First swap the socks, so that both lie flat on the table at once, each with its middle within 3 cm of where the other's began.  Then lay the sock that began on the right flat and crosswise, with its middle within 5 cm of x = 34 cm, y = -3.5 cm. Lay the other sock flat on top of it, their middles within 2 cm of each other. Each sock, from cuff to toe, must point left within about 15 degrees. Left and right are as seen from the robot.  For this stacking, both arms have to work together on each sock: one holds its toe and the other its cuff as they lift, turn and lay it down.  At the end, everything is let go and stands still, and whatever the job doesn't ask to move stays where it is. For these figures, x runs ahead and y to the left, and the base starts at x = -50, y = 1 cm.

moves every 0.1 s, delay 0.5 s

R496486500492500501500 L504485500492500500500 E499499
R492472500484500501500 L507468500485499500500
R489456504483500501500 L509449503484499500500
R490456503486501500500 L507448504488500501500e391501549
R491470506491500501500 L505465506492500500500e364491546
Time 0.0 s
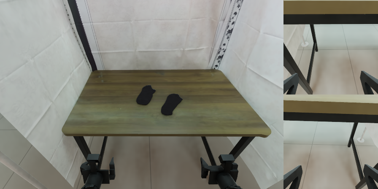C539 R578655328500536593600497501089e574647171 L456658328500537593600499500089e462648171 E500540

R492474500484499500500e676472571 L507469500485501501500e319473570
R493466496475499498500e677454587 L504463495478502503500e316454586
R492468497477498498500e650447581 L506464495477501504500e344446580
R490460507478497497500e628441588 L508454508479502505500e366440589
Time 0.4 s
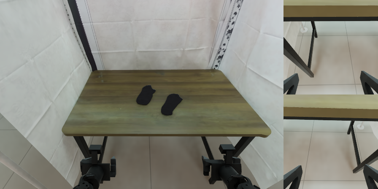C539 R576646328501554584600498500089e576650177 L458649327500556583600499501089e461650177 E500540

R493460518481497495500e607440591 L504454518482503506500e386439592
R497472516481498493500e583444576 L502468515482502507500e410442577
R499469527485498493500e562448575 L500466526485501508500e431446577
R501466537491498494500e542452571 L498463536491502507500e451450574
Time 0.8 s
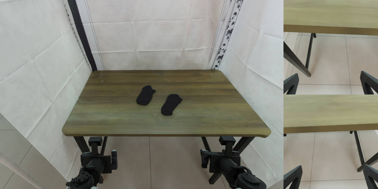C539 R573640330499556583600504498089e592649186 L460643329501558581600495503089e444649185 E500540

R503471532494500495500e521459550 L496470531493500506500e473457553
R501467535497501496500e509462544 L497465535496499504500e487461547
R496462536 L501459537
R495457537501499500500 L502454538503500500500
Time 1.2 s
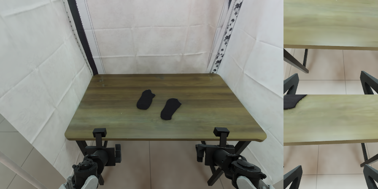C539 R571640330497564576600506499089e612648198 L467642330504565576600494500089e426649197 E500540

R497468524499500499500 L504467524500499500500
R498467525 L504467524
R495467527 L505463528
R494460536 L508459535
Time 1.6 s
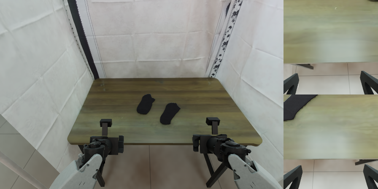C540 R567639341501569572600500498089e615644215 L462642341501571570600500499089e411644216 E500540

R499465526 L503463526
R501479512 L500476513
R500494500e502496501 L501492501e500497501
R499502498e504503500 L502501497e499504499
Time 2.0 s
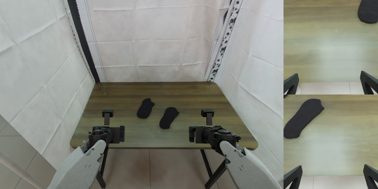C540 R566639350501570572600500498089e614642224 L465640352501571570600501498089e412642228 E500540

Re504504501 Le500507499
Re504505502 L500498500e501507500
Re504505502 L500498500e499506501
R500498500e503505502 L501497500e499506502
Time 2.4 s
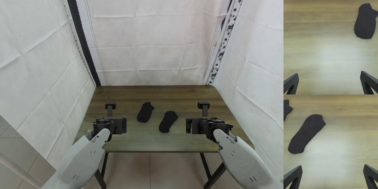C540 R565641361501569572600500499089e614646236 L465642361500570571600501500089e415645236 E500540

R500498500e503505502 L500497500e499506502
R500498500e503505502 L500498500e499506502
R500498500e503505502 Le499506502
Re503505501 L499498501e499506502
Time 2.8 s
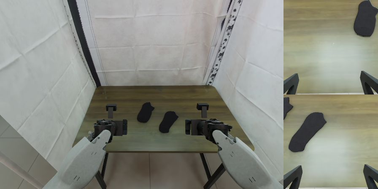C540 R564642361501570572600500499089e613646235 L465644360500571570600500500089e415646235 E500540

Re503505502 L500498500e500507502
R500498500e503505502 L500498500e500507501
R500498500 B504502498
L500498500 B508504497
R500498500 B512506495
R500498500 L500498500 B515508495
R500498500 L500498500 B517509494
R500498500 L500498500 B517509494
R500498500 L500497500 B517509494
R500498500 L500498500 B517509494
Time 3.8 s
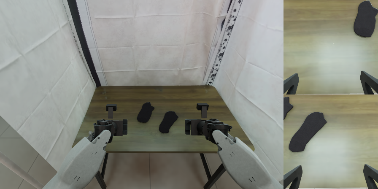C540 R564642361501570572600500499089e613646236 L465644361500571570600500500089e415646237 E500540

R500498500 B517508494
R500498500 B512506496
R500498500 B508504498
R501498500
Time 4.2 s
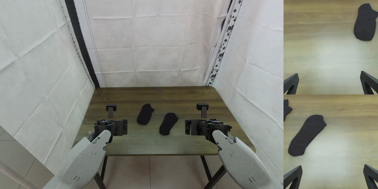C540 R566639361501570572600500499089e615643235 L467640361500571570600500500089e417642236 E500540

R500498500
R500498500
R500498500
R500498500 L500498500
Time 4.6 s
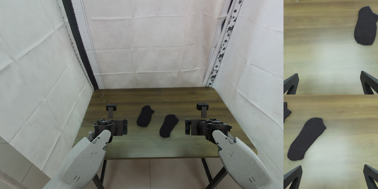C539 R564639361501570572600500499089e613643235 L465640362501571571600500499089e414642236 E500540

L500498500
R498504511501497501491 L507503512501503499491
R496510523502493502491 L515509524502505499491
R499512529503492502495e535472522 L517513530503506499495e482480527
R504508531504494501492e537468525 L514506533504505499492e479477531
R507506534505493500492 L507504535505506500492
R506506533504493500500 L506504536505505499500
R504508531504494501492 L512507533504505499492
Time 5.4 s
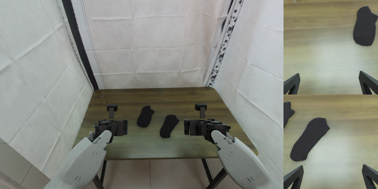C539 R563643362494570571600503505080e619641235 L473645362505571570600498494080e416641238 E500540

R497509530504493502492e513478523 L516510531503505499492e497483528
R497511528503492502500e512477524 L516509531503506499495e497482528
R500507531503492501492 L515505533504507498492
R508503537505494501492 L509502537505504498492
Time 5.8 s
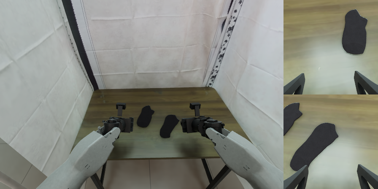C539 R564648372486567573599504515071e628633242 L479649373512568573599496487071e413637246 E500540

R502504534505494501500 L511507534504504499495
R498508528503493502492 L519509528503506498492
R498509524503494502492 L520507524503506498492
R497506521503495501500 L514502522503504499495
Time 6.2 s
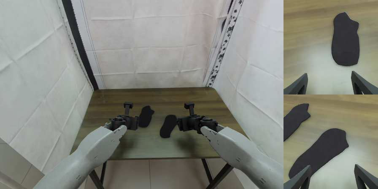C539 R559655381474564572596507528061e631627250 L488656383522565573597494477061e414633256 E500540

R497502517502496501500 L508500520502503499500
R496500515502497501500 L507500516502502499500
R497498510 L504499510
R498502506 L504502506
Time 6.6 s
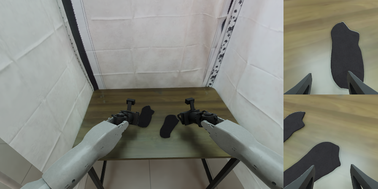C539 R561658393466559573593507537049e631624257 L492661395528561574595494470049e417630263 E500540

R498504504 L503504504
R497506503 L502505504
R497505503 L502503504
R497503504 L502503504
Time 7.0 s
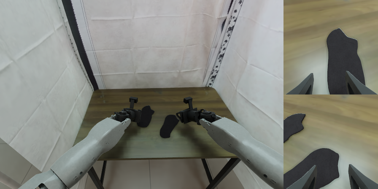C539 R560661399462557573591507542046e628623261 L495662401531559575594493466046e420629268 E500540

R497503504 L502503504
R498502503 L502501503
R498499502 L502499502
R499497501 L502496502
